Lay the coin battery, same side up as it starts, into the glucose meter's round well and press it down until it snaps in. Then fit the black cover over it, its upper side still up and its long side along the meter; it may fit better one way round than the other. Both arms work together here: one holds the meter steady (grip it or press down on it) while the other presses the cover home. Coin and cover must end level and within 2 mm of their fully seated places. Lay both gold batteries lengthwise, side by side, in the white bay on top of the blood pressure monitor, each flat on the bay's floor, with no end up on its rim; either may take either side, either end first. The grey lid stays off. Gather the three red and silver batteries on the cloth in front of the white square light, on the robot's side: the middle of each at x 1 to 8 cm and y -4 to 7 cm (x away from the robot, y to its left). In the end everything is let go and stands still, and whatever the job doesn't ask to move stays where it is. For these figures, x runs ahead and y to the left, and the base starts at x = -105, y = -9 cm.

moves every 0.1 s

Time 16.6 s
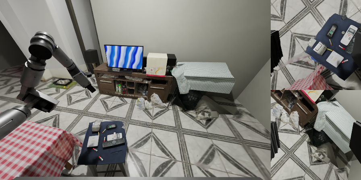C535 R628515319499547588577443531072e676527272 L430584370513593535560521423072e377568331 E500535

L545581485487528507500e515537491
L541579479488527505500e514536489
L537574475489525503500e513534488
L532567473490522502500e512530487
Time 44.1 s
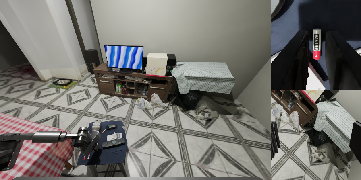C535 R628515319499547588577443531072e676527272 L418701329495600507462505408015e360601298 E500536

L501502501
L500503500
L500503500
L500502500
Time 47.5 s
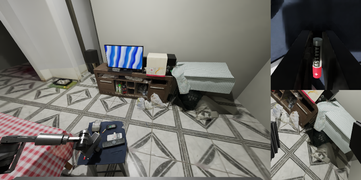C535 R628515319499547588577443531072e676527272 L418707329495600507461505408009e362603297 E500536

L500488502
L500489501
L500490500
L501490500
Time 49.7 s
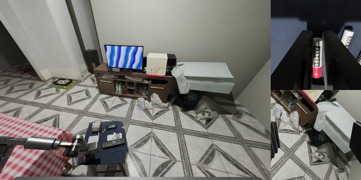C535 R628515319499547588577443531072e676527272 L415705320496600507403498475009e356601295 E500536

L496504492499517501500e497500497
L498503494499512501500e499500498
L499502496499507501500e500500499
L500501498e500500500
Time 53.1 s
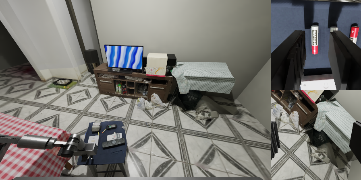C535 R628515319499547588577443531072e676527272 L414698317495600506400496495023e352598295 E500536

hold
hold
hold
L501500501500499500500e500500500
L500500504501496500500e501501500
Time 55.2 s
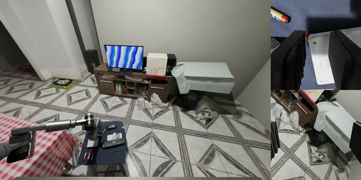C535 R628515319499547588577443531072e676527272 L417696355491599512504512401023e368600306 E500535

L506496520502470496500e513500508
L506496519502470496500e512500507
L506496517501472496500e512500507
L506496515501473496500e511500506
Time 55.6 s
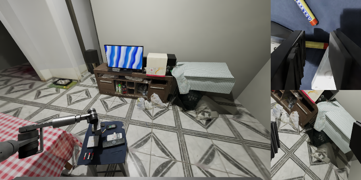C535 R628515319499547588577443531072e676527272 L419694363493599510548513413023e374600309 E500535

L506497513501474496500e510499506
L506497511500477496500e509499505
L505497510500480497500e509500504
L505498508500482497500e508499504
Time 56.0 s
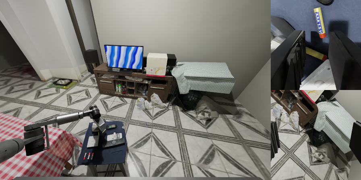C535 R628515319499547588577443531072e676527272 L421693368495600508575510435023e378600311 E500535

L505498506500485498500e506499504
L504498505500488499500e506499503
L503499503500491498500e504500502
L502499502500495499500e501500500
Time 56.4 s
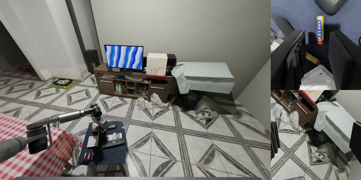C535 R628515319499547588577443531072e676527272 L422692369496600507585508448023e380600312 E500535

L500500500e502500501
hold
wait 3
L501506500
L501511500
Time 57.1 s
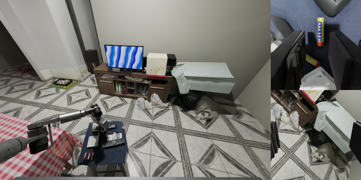C535 R628515319499547588577443531072e676527272 L422694370496600507586507449023e381600312 E500535

L501512499
L500513499
L500513499500499500500
L501512499
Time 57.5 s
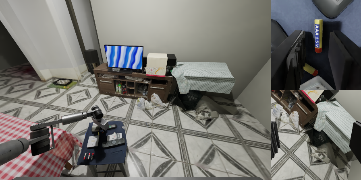C535 R628515319499547588577443531072e676527272 L423699370496600507586507450023e383602312 E500535

L501512499
L500513499499499499500
L500511500
L501509501
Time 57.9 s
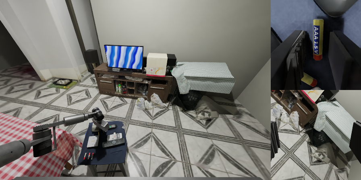C535 R628515319499547588577443531072e676527272 L422704369496600507587506451023e386603311 E500535

L501506501
L501503500
L501502501
L500502501
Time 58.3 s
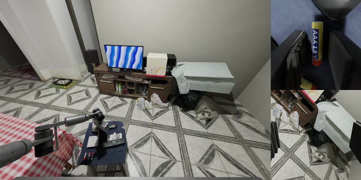C535 R628515319499547588577443531072e676527272 L423706370496600506587506451023e387603311 E500535

hold
hold
L501500500500500500484
L501500500500500500484
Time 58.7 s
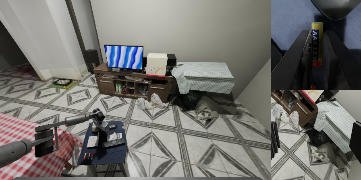C535 R628515319499547588577443531072e676527272 L423706370496600506587506451009e388603311 E500535

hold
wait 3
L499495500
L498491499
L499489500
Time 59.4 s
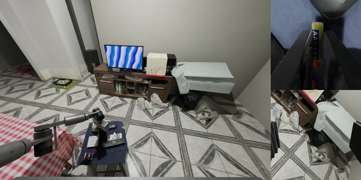C535 R628515319499547588577443531072e676527272 L423704369496600506587506451009e386603311 E500535

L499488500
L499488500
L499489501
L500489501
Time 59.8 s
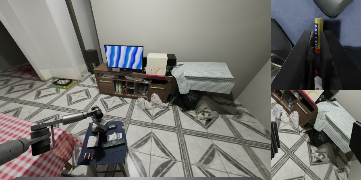C535 R628515319499547588577443531072e676527272 L422699369496600506587506451005e383601312 E500535

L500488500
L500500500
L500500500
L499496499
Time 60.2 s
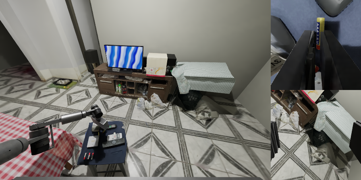C535 R628515319499547588577443531072e676527272 L422697370496600506587506451005e382601312 E500535

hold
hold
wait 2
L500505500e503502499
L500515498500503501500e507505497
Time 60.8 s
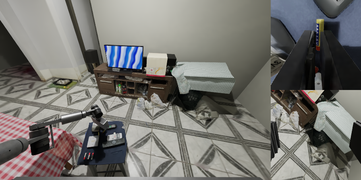C535 R628515319499547588577443531072e676527272 L422698370496600507586507450005e382601312 E500535

L500517497500503501500e507505497
L501508498e503502499
hold
hold
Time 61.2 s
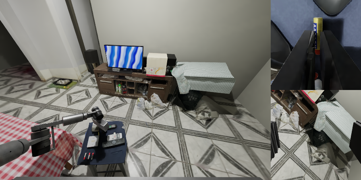C535 R628515319499547588577443531072e676527272 L422701369496600507586507449005e384602311 E500535

hold
hold
L500501500500500500518
L500502501500500500518
L501502501
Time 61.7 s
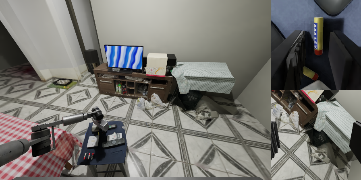C535 R628515319499547588577443531072e676527272 L422702369496600507586507449023e384602311 E500535

L501502501501499500500
L501502501
L501502500
L501502500
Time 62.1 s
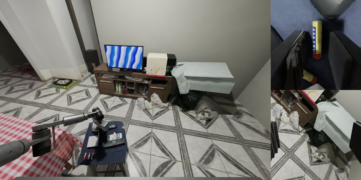C535 R628515319499547588577443531072e676527272 L423702370496600508586507449023e385602311 E500535

L500502500
L500502500
L501503500
L501502500
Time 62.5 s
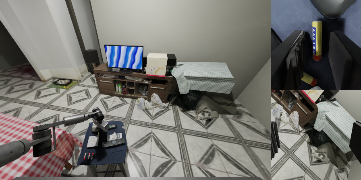C535 R628515319499547588577443531072e676527272 L423703370496600508586507450023e385603311 E500535

hold
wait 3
L500502500499499500500
L499503499
L500505500
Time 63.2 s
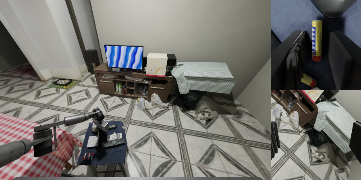C535 R628515319499547588577443531072e676527272 L423704369496600507586507450023e386603311 E500535

L499507500
L500504500
L500503500
L500503500
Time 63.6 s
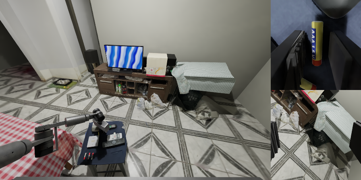C535 R628515319499547588577443531072e676527272 L422706369496600507587507450023e388603311 E500535

L500502500
hold
hold
L500500500500499500484
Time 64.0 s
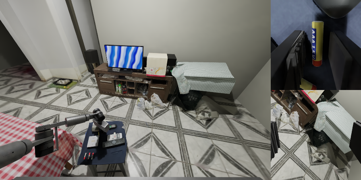C535 R628515319499547588577443531072e676527272 L423706370496600507587507450016e388603311 E500535

L500500500500499500484
hold
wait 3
L500496500
L500491499
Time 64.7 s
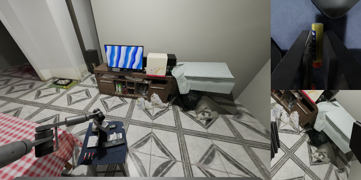C535 R628515319499547588577443531072e676527272 L423705369496600506587507451009e387603311 E500535

L500489499
L499489500
L499489500
L500488500
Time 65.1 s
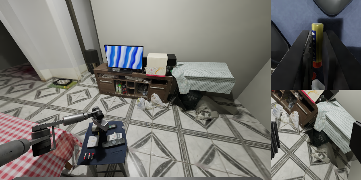C535 R628515319499547588577443531072e676527272 L423700369496600506587507451009e384602311 E500535

L501488500
L501488501
L501488501
L500488501
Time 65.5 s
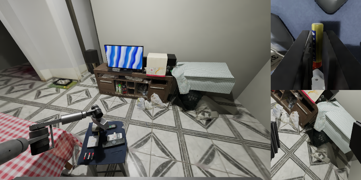C535 R628515319499547588577443531072e676527272 L422696369495600506587507451009e382601312 E500536

L501487500
L501487500
L501488501
L500488501
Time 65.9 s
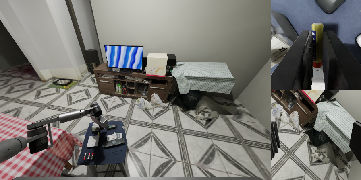C535 R628515319499547588577443531072e676527272 L423690369495600506587507451009e380600313 E500536

L500493501
hold
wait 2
L500500500500501500500e499500500
L498500501500504500500e499500500
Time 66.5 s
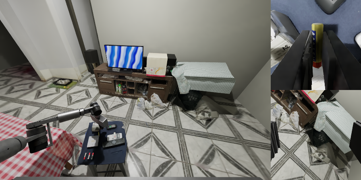C535 R628515319499547588577443531072e676527272 L422689369495600506587507451009e379599313 E500536

L496500502500507500500e498500500
L494500503499510501500e498499500
L492500504499513501500e497499500
L491501504499515501500e495499499
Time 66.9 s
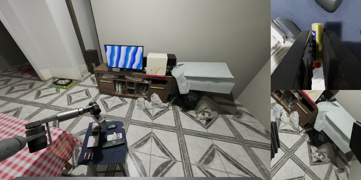C535 R628515319499547588577443531072e676527272 L420688370496600506575507435009e378599313 E500536

L490500504499517501500e495498500
L489499505500518501500e494498499
L487500506500519501500e494499499
L487500505499520501500e495498500
